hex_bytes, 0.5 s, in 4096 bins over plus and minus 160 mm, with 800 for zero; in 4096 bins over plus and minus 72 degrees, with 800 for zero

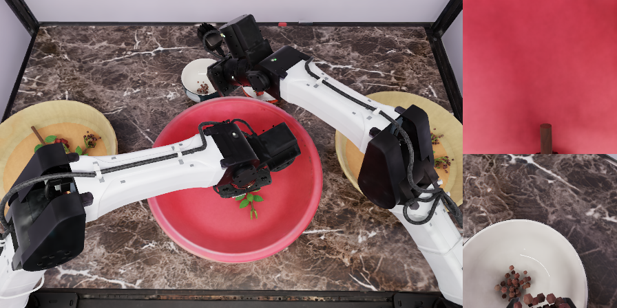R -40 627 516, -49 69 54, 74 0 67, 30. L 23 673 265, 7 96 27, 96 -14 25, 6. Camera 706, -1 90 44, 100 1 0

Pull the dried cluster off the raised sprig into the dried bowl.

80C8137ED7FC80780899F800800800800800800AED
